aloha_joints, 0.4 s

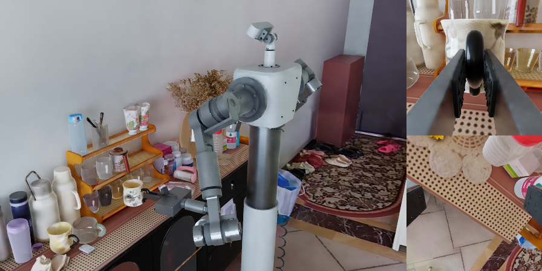R joints 134 -61 -91 -115 43 139 -19, 401 -425 215, 26 2 -96, 62 -77 15, 94. L joints -57 -63 145 -107 110 75 -113, 350 390 133, 98 18 -1, 18 -98 0, 13. Camera -710 1446 944, 55 -76 -34, -81 -59 0
[-0.990, -1.106, 2.535, -1.864, 1.926, 1.316, -1.972, 0.14, 2.342, -1.069, -1.587, -2.009, 0.751, 2.422, -0.331, 1.00]

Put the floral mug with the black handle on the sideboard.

[-1.027, -1.143, 2.512, -1.632, 1.957, 1.342, -2.155, 0.00, 2.341, -1.065, -1.585, -2.010, 0.754, 2.424, -0.333, 1.00]
